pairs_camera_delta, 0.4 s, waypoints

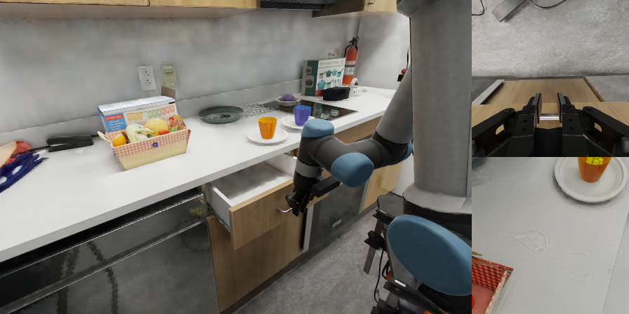R 206 168 745, -2 84 54, -83 29 -48, 21. Camera 583, -5 -89 -45

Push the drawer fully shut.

position x=-14 y=-10 z=+19 rotation rx=+2.0 ry=-0.8 rz=+1.3 grip=+1
